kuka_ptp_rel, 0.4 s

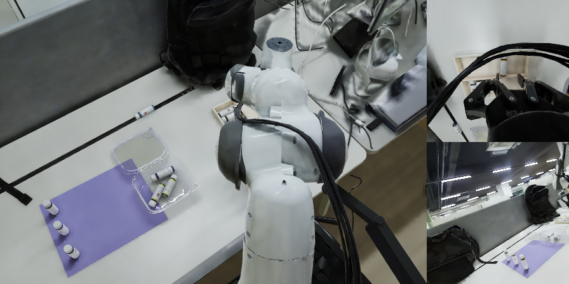R joints -36 43 -6 -94 6 136 -125, 503 -459 80, -2 0 -100, -98 20 2, 48. Camera 37 102 1117, 41 -30 -86, -59 -81 0

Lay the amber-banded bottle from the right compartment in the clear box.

PTP_REL {A1 -0.85, A2 1.64, A3 0.14, A4 1.66, A5 0.28, A6 -0.25, A7 -0.43}
